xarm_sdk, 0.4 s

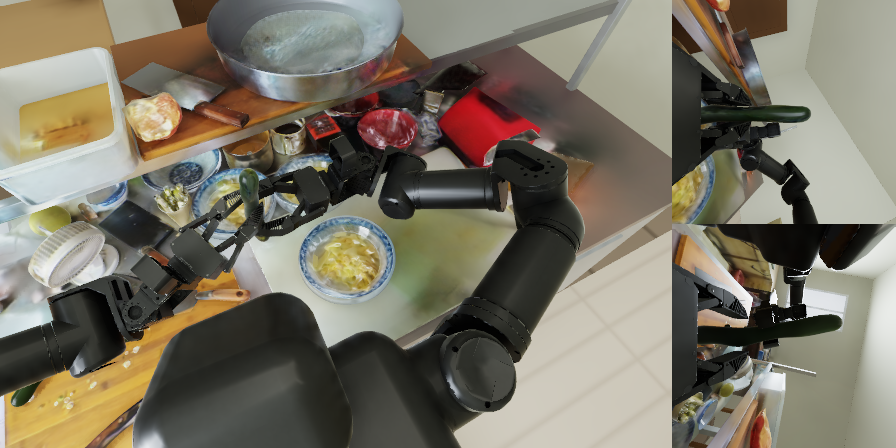R 390 -78 272, -7 100 7, 98 5 19, 57. L 378 -83 322, 36 -90 22, -84 -42 -34, 26. Camera -20 -46 819, 50 -24 -83, -44 -90 0
right.set_servo_cartesian([390.4, -78.5, 271.9, 70.2, -78.1, -156.6])
right.set_gripper_position(515)
left.set_servo_cartesian([378.2, -82.6, 321.7, -56.5, -66.1, 170.6])
left.set_gripper_position(237)

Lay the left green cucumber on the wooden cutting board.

right.set_servo_cartesian([393.2, -119.3, 267.9, 73.9, -78.0, -160.6])
right.set_gripper_position(526)
left.set_servo_cartesian([374.6, -74.2, 317.6, -62.8, -67.6, 175.8])
left.set_gripper_position(0)
